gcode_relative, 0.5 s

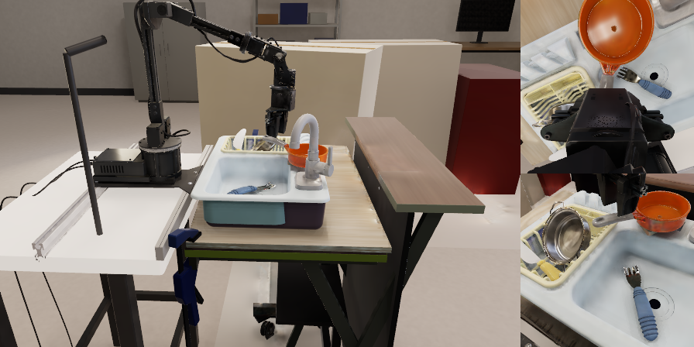R 275 -4 155, -3 -1 -100, -45 -89 2, 32. Camera 261 -900 421, -2 92 -39, 100 2 -1

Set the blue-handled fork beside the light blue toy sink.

G91 G1 X-15.4 Y-15.3 Z2.4 A0.4 B-0.7 C21.8 S38.0
